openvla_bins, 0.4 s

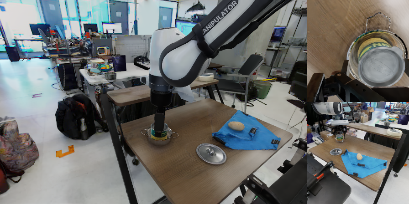R 22 105 578, -3 91 42, -8 42 -91, 83. Camera 382, 4 -90 -43

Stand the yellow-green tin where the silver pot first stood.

129 128 128 128 128 128 254
